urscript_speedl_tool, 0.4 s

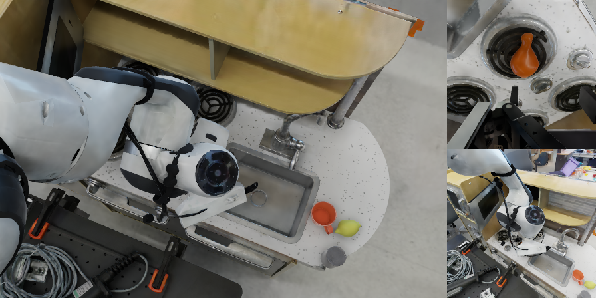R -97 954 312, -26 91 32, -90 -11 -42, 69. Camera 1081, 0 94 34, 100 0 0

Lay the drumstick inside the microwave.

speedl(in_tool([0.023, -0.011, 0.034, 0.00, -0.03, -0.12]), a=5)
rq_move(56)
